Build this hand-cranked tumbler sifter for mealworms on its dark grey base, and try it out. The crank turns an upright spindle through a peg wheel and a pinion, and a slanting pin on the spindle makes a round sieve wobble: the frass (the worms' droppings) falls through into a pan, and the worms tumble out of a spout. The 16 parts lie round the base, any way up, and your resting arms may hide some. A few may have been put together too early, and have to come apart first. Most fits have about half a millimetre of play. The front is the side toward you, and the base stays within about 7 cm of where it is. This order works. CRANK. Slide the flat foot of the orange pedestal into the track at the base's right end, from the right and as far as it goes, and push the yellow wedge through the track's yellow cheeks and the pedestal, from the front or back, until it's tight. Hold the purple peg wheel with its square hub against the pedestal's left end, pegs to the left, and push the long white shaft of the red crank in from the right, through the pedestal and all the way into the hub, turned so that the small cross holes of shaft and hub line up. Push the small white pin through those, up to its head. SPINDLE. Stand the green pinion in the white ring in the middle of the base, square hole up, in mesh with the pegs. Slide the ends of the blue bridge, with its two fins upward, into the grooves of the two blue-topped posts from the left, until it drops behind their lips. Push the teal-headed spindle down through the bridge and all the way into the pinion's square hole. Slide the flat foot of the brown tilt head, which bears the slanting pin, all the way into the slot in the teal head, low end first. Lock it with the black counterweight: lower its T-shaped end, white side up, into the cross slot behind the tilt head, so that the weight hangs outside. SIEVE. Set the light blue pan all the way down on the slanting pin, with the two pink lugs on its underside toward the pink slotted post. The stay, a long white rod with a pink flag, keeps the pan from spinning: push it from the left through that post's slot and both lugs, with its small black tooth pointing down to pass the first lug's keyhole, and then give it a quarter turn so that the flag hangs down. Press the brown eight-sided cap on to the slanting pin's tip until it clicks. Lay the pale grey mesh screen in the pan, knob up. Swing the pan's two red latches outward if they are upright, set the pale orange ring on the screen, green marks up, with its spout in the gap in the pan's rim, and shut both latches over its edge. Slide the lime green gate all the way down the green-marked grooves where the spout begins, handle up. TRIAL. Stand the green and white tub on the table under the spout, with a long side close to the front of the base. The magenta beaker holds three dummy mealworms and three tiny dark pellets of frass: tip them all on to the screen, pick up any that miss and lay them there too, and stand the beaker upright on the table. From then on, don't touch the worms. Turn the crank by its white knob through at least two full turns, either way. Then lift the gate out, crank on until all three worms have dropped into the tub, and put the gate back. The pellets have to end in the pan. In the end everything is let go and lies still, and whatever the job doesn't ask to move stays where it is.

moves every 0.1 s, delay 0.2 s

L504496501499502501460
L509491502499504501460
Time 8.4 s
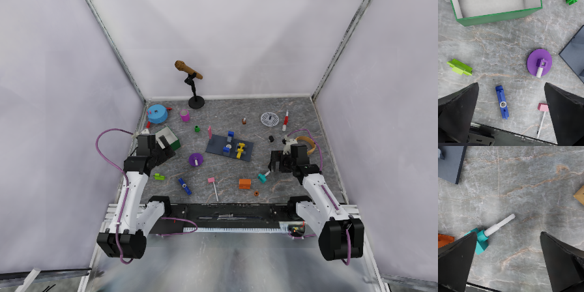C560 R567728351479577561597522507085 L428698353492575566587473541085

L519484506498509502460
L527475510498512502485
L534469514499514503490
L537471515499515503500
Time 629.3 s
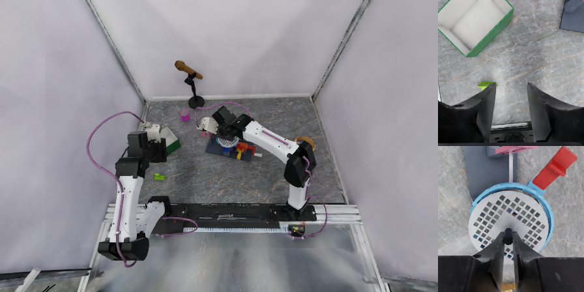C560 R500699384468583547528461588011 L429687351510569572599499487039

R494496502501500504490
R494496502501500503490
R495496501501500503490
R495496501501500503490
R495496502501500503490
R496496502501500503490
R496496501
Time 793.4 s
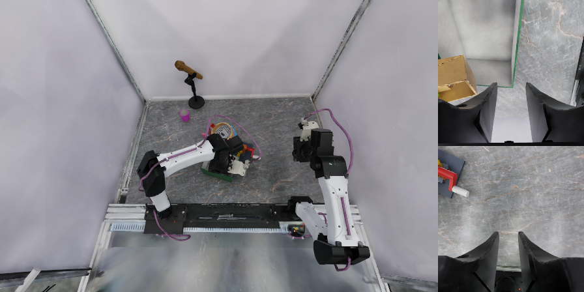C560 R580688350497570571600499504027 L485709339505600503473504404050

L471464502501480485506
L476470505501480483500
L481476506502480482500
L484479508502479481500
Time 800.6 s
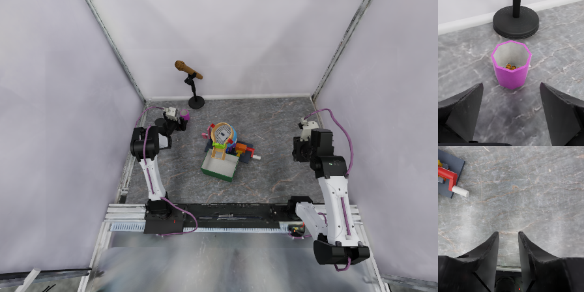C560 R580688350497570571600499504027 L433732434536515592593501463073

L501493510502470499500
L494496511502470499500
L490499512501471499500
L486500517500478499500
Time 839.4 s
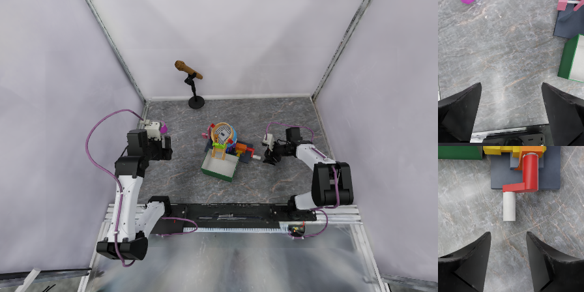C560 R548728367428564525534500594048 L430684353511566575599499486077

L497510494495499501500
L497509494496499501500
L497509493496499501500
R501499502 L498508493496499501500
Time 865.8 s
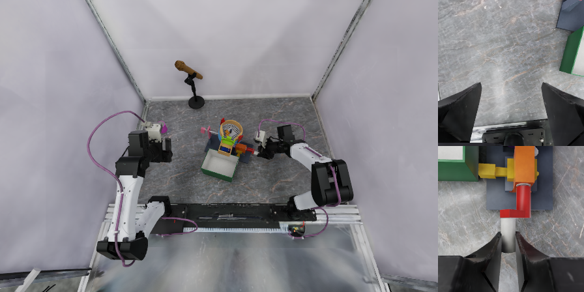C560 R540726371428563528535498594018 L430686351510569572599499487077

R499516485493501499490
R500517488495501498490
R501518489496501498490
R502518490497501497490
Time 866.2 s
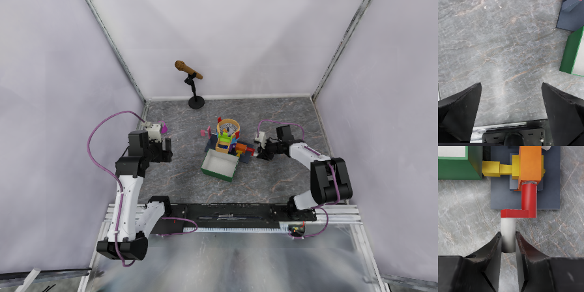C560 R539728370428564525534501594018 L430686351510569572599499487077

R502518491497501497490
R503518493498502497490
R504519494498502497490
R505520496499502497490
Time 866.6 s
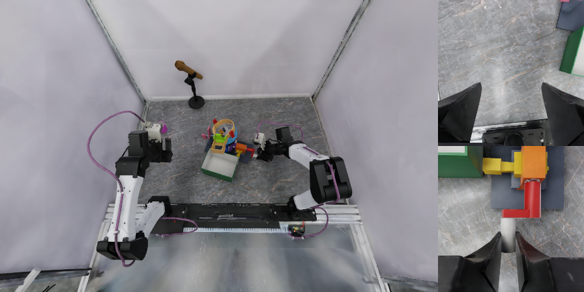C560 R539730369428565525534502594018 L430686351510569572599499487077

R505518496499502497490
R506517498500502497490
R507516500500502497490
R508516502501502497490
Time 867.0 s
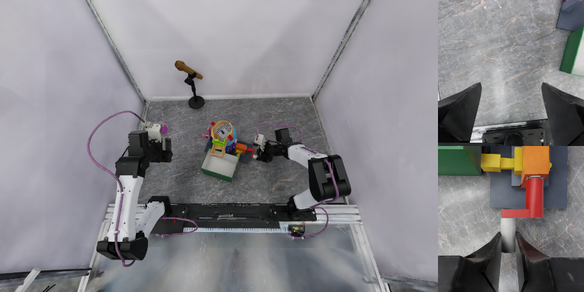C560 R539733369428565525534501594018 L430686351510569572599499487077

R507517503501502497490
R508516503502502497490
R507513505503501497490
R507510507504501498490
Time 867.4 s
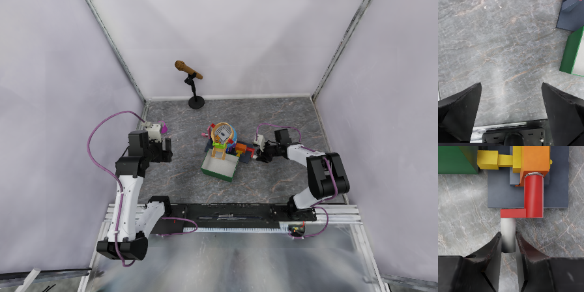C560 R539735370428565525534502594018 L430686351510569572599499487077

R506508509504501498490
R505506511504501499490
R505504513505501499490
R504502515505501499490
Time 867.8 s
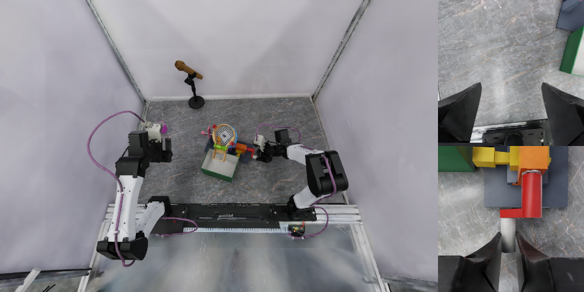C560 R540737371428565525534501594018 L430686351510569572599499487077

R504501517506501499490
R505501519506501499490
R505500521507501499490
R506500522507501499490
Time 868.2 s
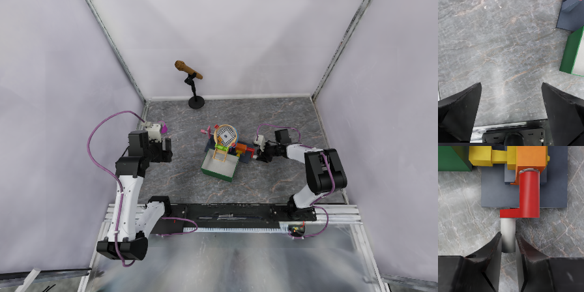C560 R540738372428564525534502594018 L430686351510569572599499487077

R506499524508502498490
R506498525508502498490
R507497526508501498490
R507496527508501498490
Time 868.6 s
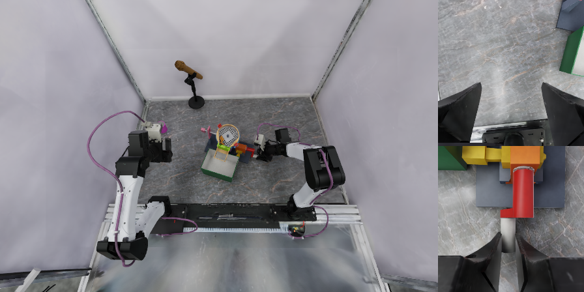C560 R540739373427564524534502594018 L430686351510569572599499487077

R508496528508502498490
R508495527508502498490
R507493525506501499490
R507492522504501500490
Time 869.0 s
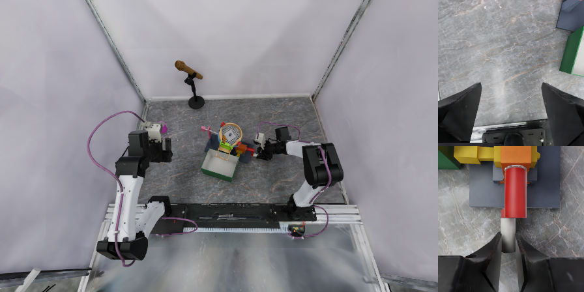C560 R541740375427564524533503594018 L430686351510569572599499487077

R506493519504501499490
R506495516506502498490
R506495516507502498490
R506495517508502498490
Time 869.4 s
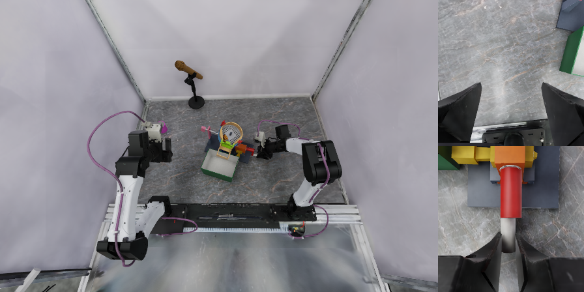C560 R541740376426564521533507594018 L430686351510569572599499487077

R506496517508502498490
R506496516508502498490
R506496517508502498490
R506495517508502498490
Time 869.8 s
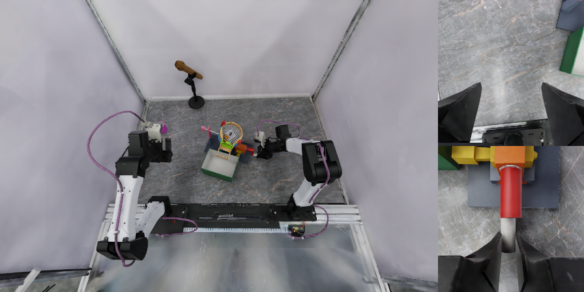C560 R541740376426564520533507594018 L430686351510569572599499487077

R506496516507502498490
R506496516507502498490
R505496515507502498490
R505495515507502498490
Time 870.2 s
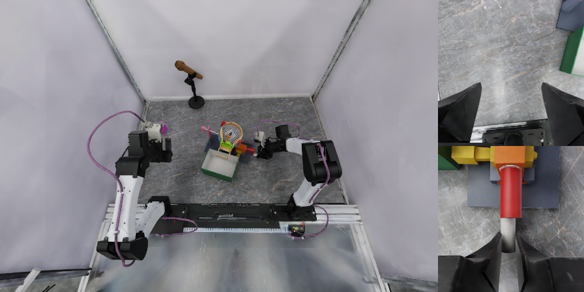C560 R541740376426564521532507594018 L430686351510569572599499487077

R504495514506502499490
R502496509504501500490
R499497502
R497500496
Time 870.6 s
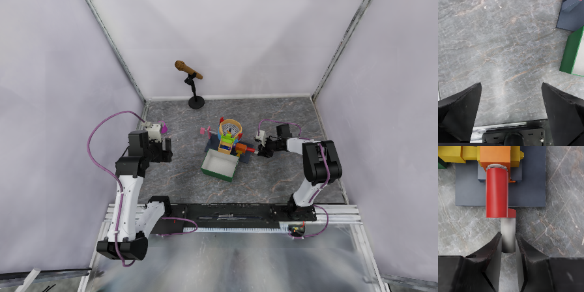C560 R543739380428564526534500594018 L430686351510569572599499487077

R496501493497499500490
R496502492496499500490
R496502492496499500490
R495502492496499500490
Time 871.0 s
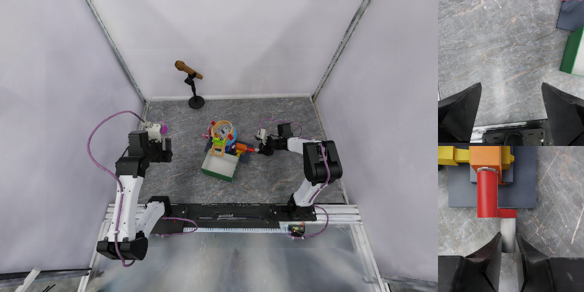C560 R543738382428563528535498594018 L430686351510569572599499487077

R496502492496499500490
R496502492496499500490
R496502492496499500490
R495502492496499500490
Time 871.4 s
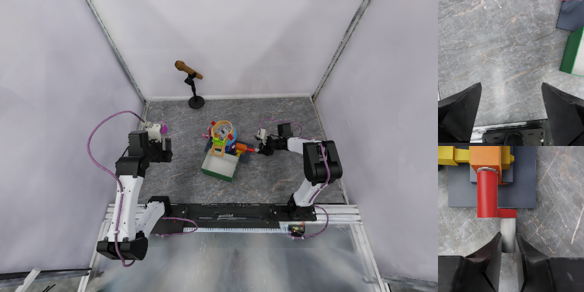C560 R543738382428563528535498594018 L430686351510569572599499487077

R496502492496499500490
R496502492496499500490
R496502492496499500490
R495502492496499500490
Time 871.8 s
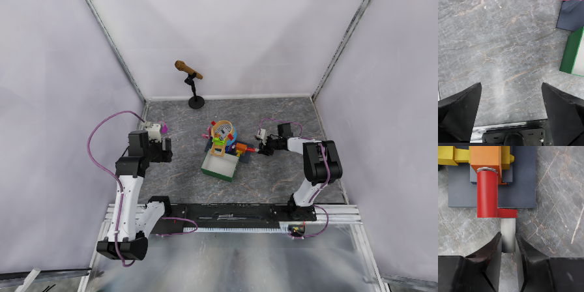C560 R544738382428563528535498594018 L430686351510569572599499487077

R495502492496499500490
R496502492496499500490
R496502492496499500490
R496502492496499500490
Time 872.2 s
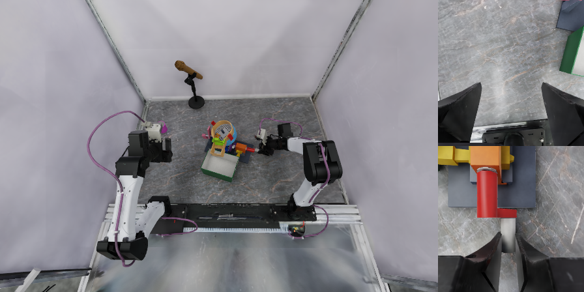C560 R544738382428563528535498594018 L430686351510569572599499487077

R495501492496499500490 L506500505499502499460
R495501492497499500490 L512500510498504498460
R491499485494499502490 L525498516496507495469
R488498479492498504490 L536493520497509493500
R488498479492498504490 L545488522497510491500
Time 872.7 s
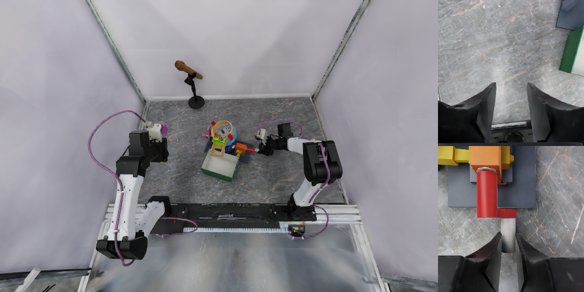C560 R544738382428563528535498594018 L431687351511570570599499485038

R489499479492498504490 L548486522497509490500
R489500479492498504490 L544484518497507490500
R489500480492498504490 L545485517496506491500
R489501481492497503490 L548489514494506491500
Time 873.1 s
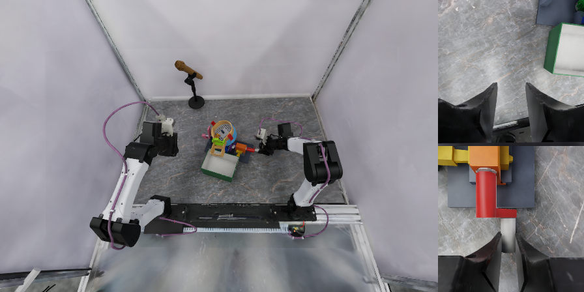C560 R544738382428563529535497594018 L442688357522576561596492475036

R489501482493497503490 L548492511492506492500
R490501483493497503490 L548493510492505492500
R491501483493498503490 L548493509491504492500
R491501483493498503490 L548493508491504493500
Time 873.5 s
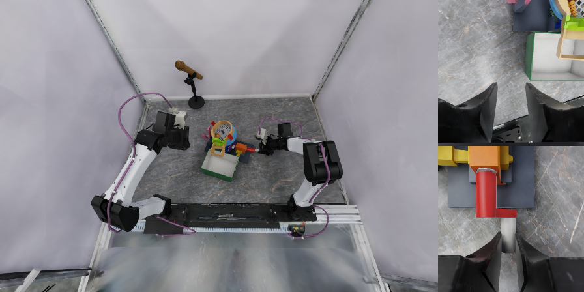C560 R544738382428563529535498594018 L456687362530578555594486469036

R491501483493498503490 L550494507490504493500
R491501483493498503490 L549496505490503494500
R492501483493498503490 L545497503490502495500
R492501484493498503490 L539498501491502495500
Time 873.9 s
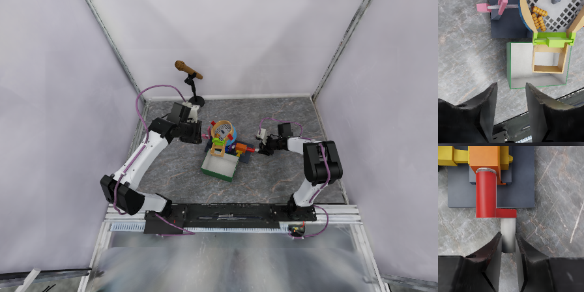C560 R544738382428563529535498594018 L470686366536581547592480466036

R492501485494497503490 L533498499492501496500
R493501486495497503490 L527498498493500497500
R493501487496497503490 L524498497494500497500
R494500488496497503490 L516497496495500497500
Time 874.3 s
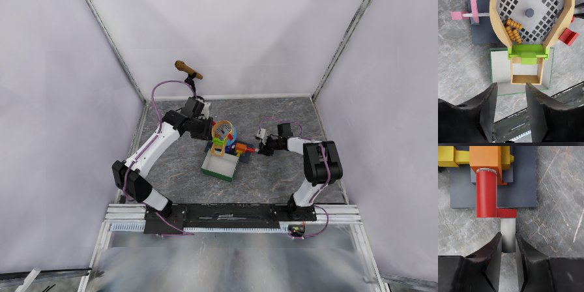C560 R543738381428564528536500593018 L481687369538583541590475465036

R494501489496497503490 L513498496495500498500
R494501489497497502490 L512498496496501498500
R494500490497497503490 L514497496496501498500
R495500491497497503490 L515498495496502498500
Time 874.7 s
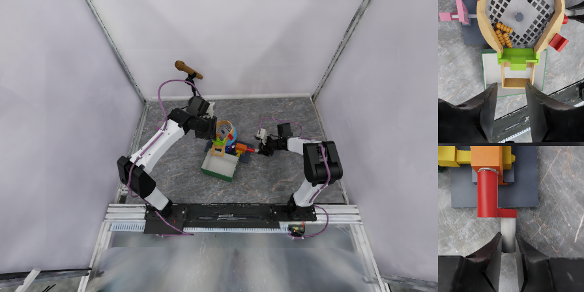C560 R543738381428564528536500593018 L485687369539584539590473467036

R494500491497497503490 L510495496497501498500
R494500491497497503490 L505492496499500499500
R494500491497497503490 L502492496
R495500491498497503490 L502493495
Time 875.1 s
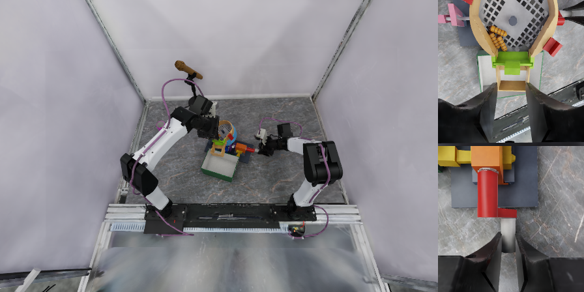C560 R543738381428564528536500593018 L487687370539584538590473467036

R495500491497497503490 L502493496
R495500491497497503490 L502494496
R495500491498497503490 L503494496
R495500491497497503490 L503494496
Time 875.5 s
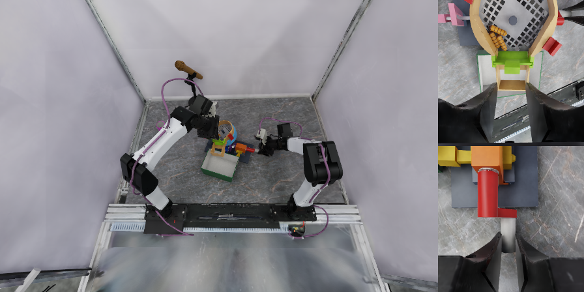C560 R543738381428564528536500593018 L487687370539584537590473467036

R495500491497497503490 L503495497
R495500491497497503490 L502497497
R495500491497497503490 L500500498
R495500491497497503490
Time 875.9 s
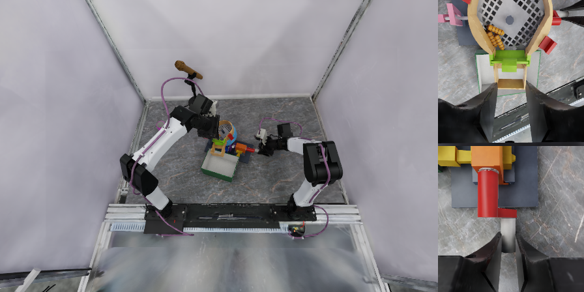C560 R543738381428564528536500593018 L488685369540584538590472467036

R495500491497497503490
R495500491497497503490
R495500491497497503490
R496499494498497502490
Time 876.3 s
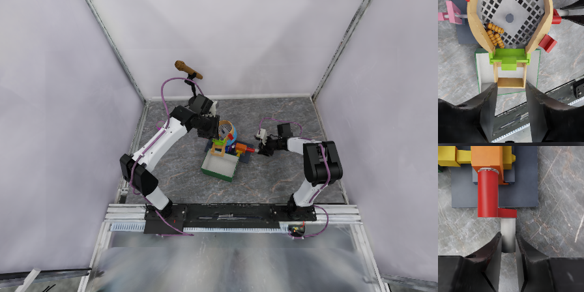C560 R543738381428564528536500593018 L488685369539584537590472467036

R497498496499497502490
R497496499500497502490
R498495502501497502490
R499494504501497502490
R500493507502497501490
R501492509503497501490
R502492512503497501490
R503491514504497501490
R503491516505497501490
R504491517505498501490
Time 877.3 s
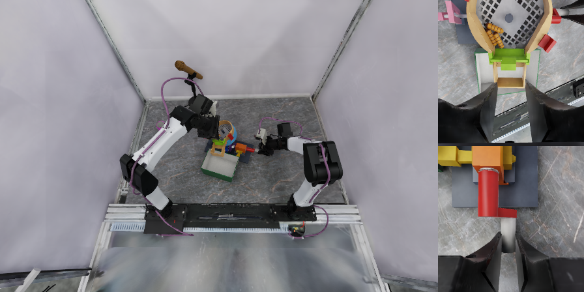C560 R543737381428564527535500594018 L488685369540584537590472467036

R503493516505498502490
R503491515504498502490
R503490514504498502490
R503487514504498502490
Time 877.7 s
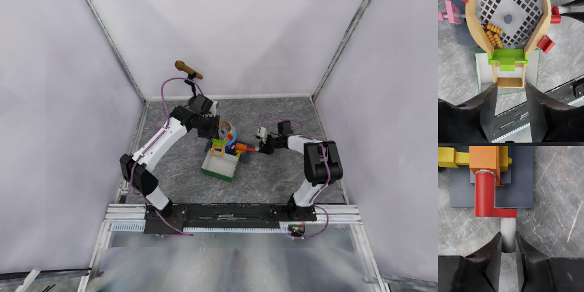C560 R544736383428564527535499594018 L488685369540584537590472467036

R502486514504498502490
R502484514504498503490
R502484513505498503490
R501483512504498503490
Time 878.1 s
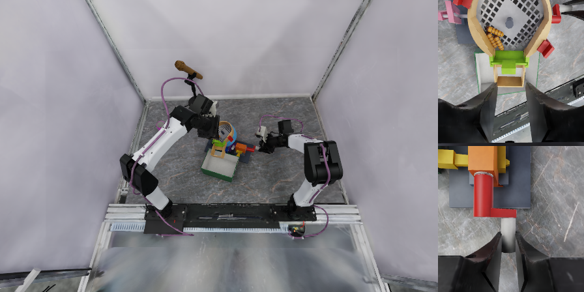C560 R544735383428564527534499594018 L488685369540584537590472467036

R500482510504497503490
R500479510504497503490
R499478509504497503490
R498478507504497503490
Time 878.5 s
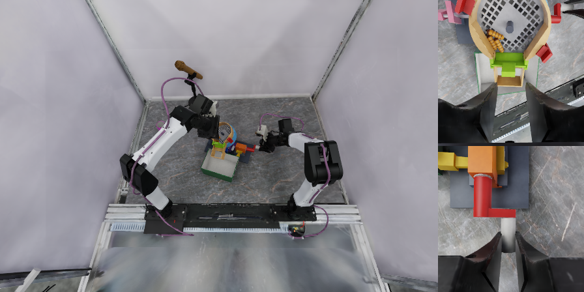C560 R544733384428564526534500594018 L488685369540584537590472467036

R496478505504497503490
R495479503503497504490
R494480501502497504490
R494481500501497504490
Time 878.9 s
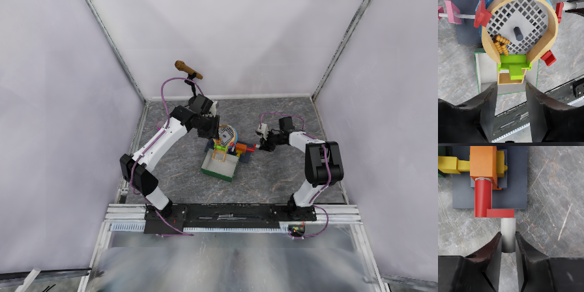C560 R544731384428564527534499594018 L488685369540584537590472467036

R495485498500498503490
R496489496
R497492495499499501490
R498496493
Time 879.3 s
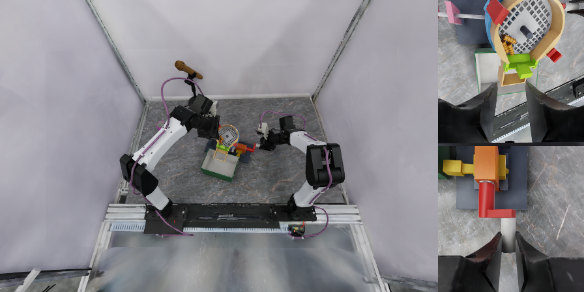C560 R544728383428564527534499594018 L488685369540584537590472467036

R499499491497500500490
R501502490497500499490
R501504491496500499490
R501503494497500500490
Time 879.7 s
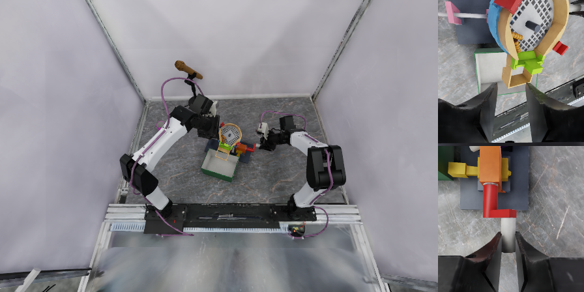C560 R544726382428564527534498594018 L488685369540584537590472467036

R501502497498500501490
R501501498
R500502498
R500502498
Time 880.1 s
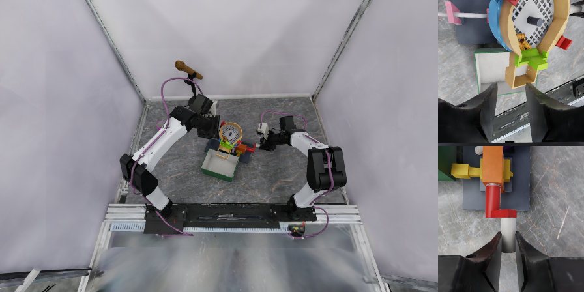C560 R543726382428564527533498594018 L488685369540584537590472467036

R501502498
R501502498
R500501498
R500502498
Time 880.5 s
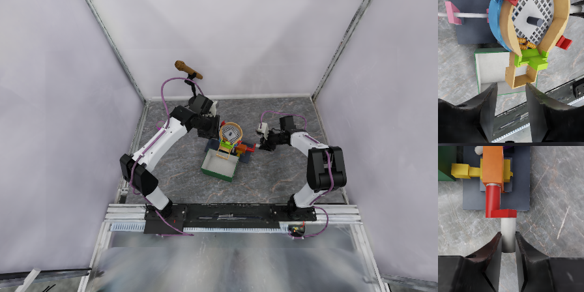C560 R543726382428564527533498594018 L488685369540584537590472467036

R500502498
R500502498
R500501498
R500501498
R500501498
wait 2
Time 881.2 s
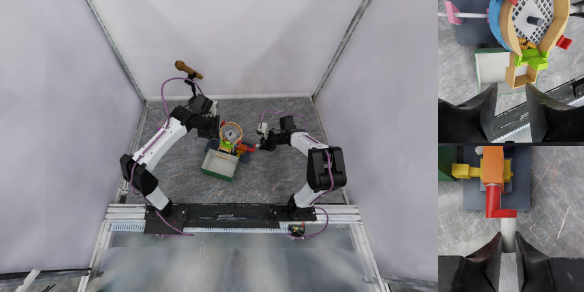C560 R543726382427563527533499594018 L488685369540584537590472467036

hold
hold
hold
R501502500
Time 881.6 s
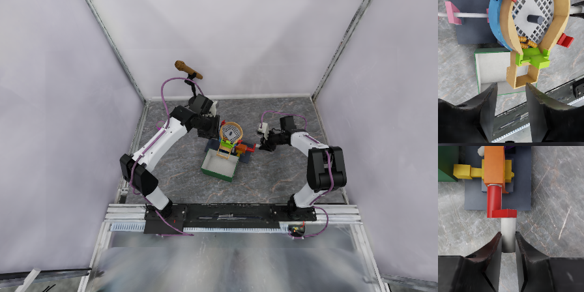C560 R543726381427563526533500594018 L488685369540584537590472467036

R501502501
R501502501
L501499501501499502500
R501502501 L501497502502499505500
L504495500504498509500
L508492499505498512500
L512489496508498516500
L512487495510497518500
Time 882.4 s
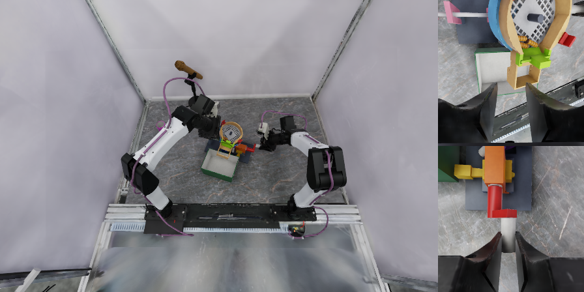C560 R543726381427563526533500594018 L489686368537585537591475466036

L511491494513495521500
L509494494514494522500
L508498495516494522500
L506499496517494520500
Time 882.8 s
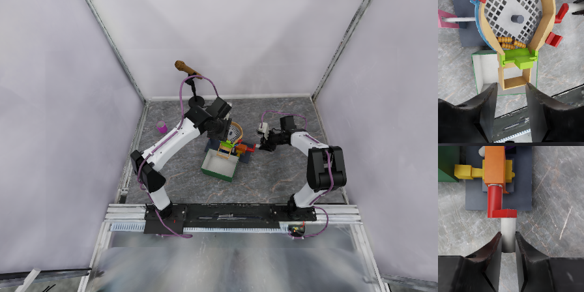C560 R543726381426563526533500594018 L497684365527586544592491462036

L500497501515494515500
L498497503514494512500
L497497505512494509500
L498499504511495509500
